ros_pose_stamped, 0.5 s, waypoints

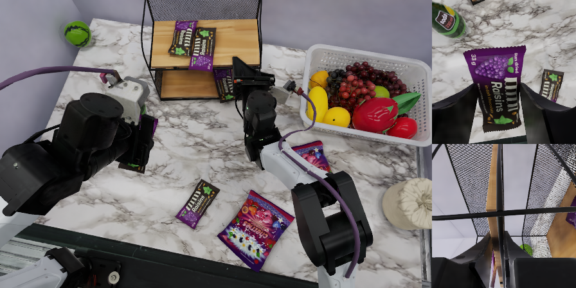R 577 -1 164, 98 18 -3, -3 -1 -100, 13. L 308 176 232, 69 -12 -71, -17 -99 0, 53. Camera 134 -29 779, 32 7 -94, 18 -98 -1
right_pose: {position: {x: 0.5773, y: -0.0006, z: 0.1639}, orientation: {x: -0.551, y: 0.459, z: -0.447, w: 0.535}}
right_gripper: {position: 0.0127}
left_pose: {position: {x: 0.3081, y: 0.1755, z: 0.2324}, orientation: {x: 0.922, y: -0.081, z: 0.379, w: 0.031}}
left_gripper: {position: 0.0525}

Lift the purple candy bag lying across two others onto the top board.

right_pose: {position: {x: 0.5688, y: -0.0038, z: 0.1663}, orientation: {x: -0.544, y: 0.465, z: -0.457, w: 0.529}}
right_gripper: {position: 0.0000}
left_gripper: {position: 0.0197}
